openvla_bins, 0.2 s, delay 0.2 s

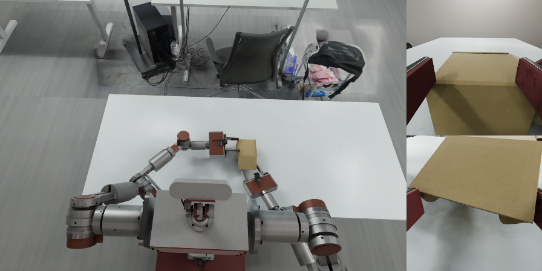R 259 190 1381, -33 -65 69, 94 -31 16, 84. L 190 53 1404, 100 -1 2, 2 88 -47, 66. Camera 1359, 1 -47 -88

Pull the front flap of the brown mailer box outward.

138 135 135 128 130 131 255 128 128 128 128 128 128 199
